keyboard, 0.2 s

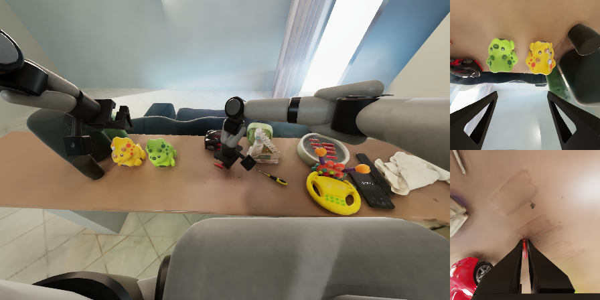R 15 478 363, 1 100 0, -63 1 -77, 9. L -327 263 342, -2 89 46, -100 -1 -3, 90. Base. Camera 491, 0 73 69, 100 0 0

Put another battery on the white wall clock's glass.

R> d4 r16 s5 e3 j1 x9
